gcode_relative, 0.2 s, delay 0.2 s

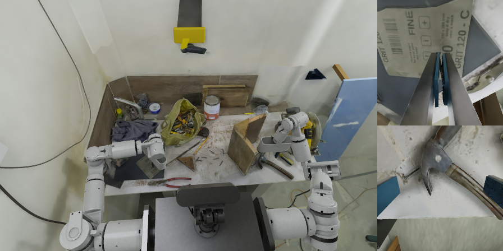R 403 -423 92, -2 1 -100, -2 -100 0, 94. L 411 237 58, 1 16 -99, -76 -64 -12, 2. Camera -103 48 1203, 56 -2 -83, -7 -100 -2

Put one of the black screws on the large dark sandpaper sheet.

T2 G91 G1 X-0.7 Y3.0 Z-0.5 A-0.1 B0.0 C0.1 S0.0
